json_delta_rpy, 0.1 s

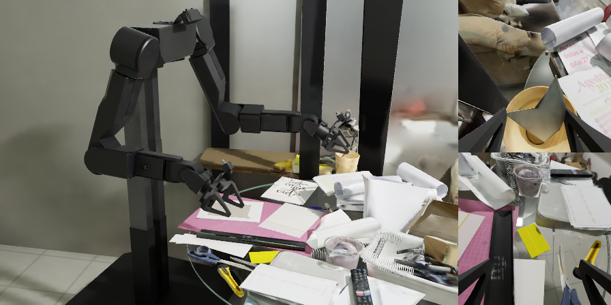R 474 -273 132, 85 -10 -51, -2 -99 16, 99. L 694 328 155, 85 10 -52, 11 -99 0, 64. Base. Camera 990 -1550 813, -36 87 -34, 92 38 0

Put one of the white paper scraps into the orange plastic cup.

{"left": {"position": {"x": 0.1, "y": -1.4, "z": -0.3}, "rotation": {"roll": -0.2, "pitch": 0.1, "yaw": -0.1}, "grip": 0.61}}
